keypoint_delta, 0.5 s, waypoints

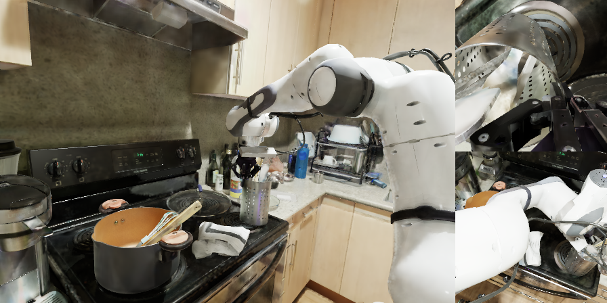R 86 300 940, -3 99 10, -97 0 -26, 4. Camera 515, 1 18 98, 100 -7 0

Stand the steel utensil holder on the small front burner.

R503503497534500511465500492
